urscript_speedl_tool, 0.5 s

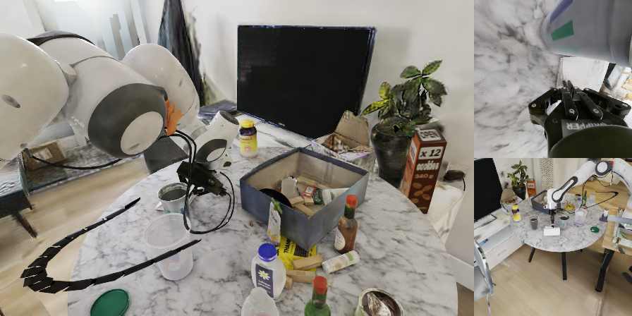R -217 577 791, -51 86 10, -83 -52 21, 9. Camera 604, -4 49 87, 100 8 0

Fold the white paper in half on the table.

speedl(in_tool([-0.001, 0.004, -0.007, 0.00, 0.00, 0.01]), a=5)
rq_move(142)
